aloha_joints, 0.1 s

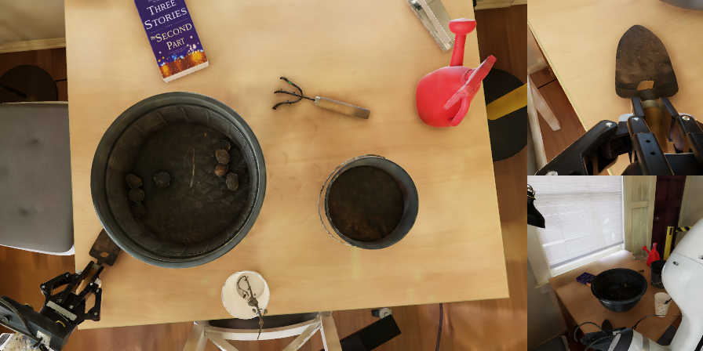R joints 23 53 16 -93 -79 112 -37, 621 242 22, 49 -63 -60, -80 -60 -2, 21. Camera 549 -159 947, 9 0 -100, -46 -89 -4
[0.400, 0.924, 0.287, -1.628, -1.377, 1.956, -0.643, 0.24]

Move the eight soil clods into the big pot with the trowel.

[0.404, 0.925, 0.275, -1.631, -1.402, 1.967, -0.640, 0.00]
